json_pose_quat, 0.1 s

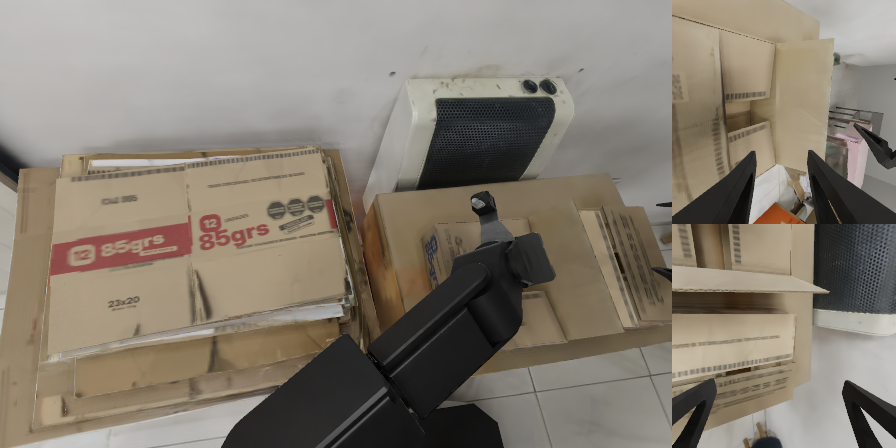R 458 -272 241, 49 13 -86, 87 -3 49, 99. L 448 -42 211, 22 -73 -65, 0 -66 75, 39. Camera 315 322 733, 38 -15 -92, -12 -99 11
{"right": {"position": [0.458, -0.272, 0.241], "rotation": [0.135, 0.680, 0.684, 0.228], "gripper": 0.099}, "left": {"position": [0.448, -0.042, 0.211], "rotation": [0.408, 0.906, 0.047, 0.101], "gripper": 0.039}}

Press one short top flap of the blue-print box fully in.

{"right": {"position": [0.461, -0.263, 0.244], "rotation": [0.134, 0.676, 0.686, 0.235], "gripper": 0.100}, "left": {"position": [0.447, -0.038, 0.209], "rotation": [0.405, 0.908, 0.045, 0.099], "gripper": 0.040}}
